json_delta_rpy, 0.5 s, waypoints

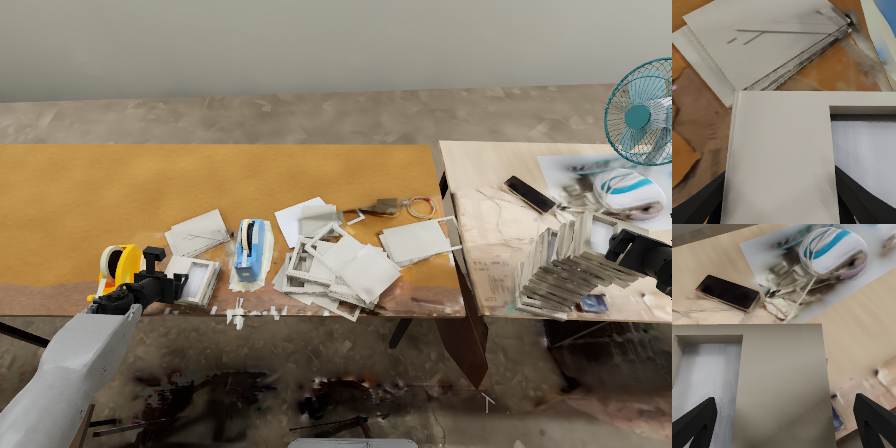R 504 -558 292, 71 -35 -61, -44 -90 0, 85. L 540 500 63, 69 -11 -71, -16 -99 0, 59. Base. Head 0 56. Camera 159 61 887, 56 0 -83, 0 -100 0

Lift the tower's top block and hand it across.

{"right": {"position": {"x": 6.6, "y": -2.1, "z": -10.1}, "rotation": {"roll": 1.0, "pitch": 0.9, "yaw": 0.3}, "grip": 0.96}, "left": {"position": {"x": 0.3, "y": -0.8, "z": -5.3}, "rotation": {"roll": -0.1, "pitch": -0.1, "yaw": -0.1}, "grip": 0.21}}
